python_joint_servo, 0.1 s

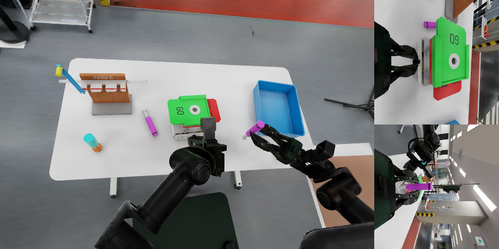R joints 28 -46 5 -106 -38 -25 34, 379 -188 241, 64 77 0, 77 -64 0, 24. L joints -20 11 -49 -95 68 36 70, 437 -22 42, 57 0 -82, 0 -100 0, 15. Camera 176 188 850, 37 -21 -91, -16 -97 16
right.servo_j([0.490, -0.809, 0.085, -1.846, -0.663, -0.440, 0.589])
right.gripper.move(0.024)
left.servo_j([-0.342, 0.191, -0.857, -1.657, 1.190, 0.637, 1.218])
left.gripper.move(0.015)

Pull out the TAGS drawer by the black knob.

right.gripper.move(0.000)
left.servo_j([-0.269, 0.225, -0.879, -1.754, 1.179, 0.617, 1.257])
left.gripper.move(0.000)
